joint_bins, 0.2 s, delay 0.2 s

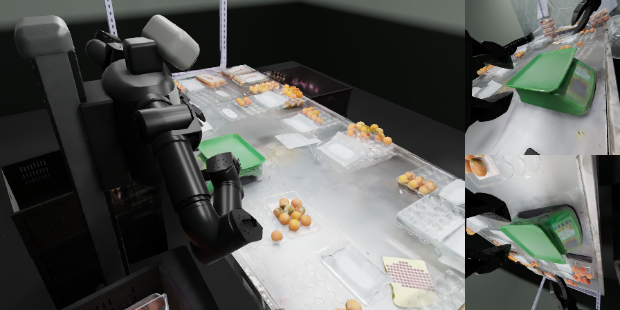R joints -2 -63 44 -142 71 -4 31, 303 -9 190, 47 70 -54, -3 62 79, 45. L joints -76 103 -103 -101 -63 -37 30, 344 380 188, 48 -68 -55, -3 62 -79, 46. Camera -179 -940 919, 39 75 -54, 89 -46 0

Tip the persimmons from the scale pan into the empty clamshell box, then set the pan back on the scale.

done
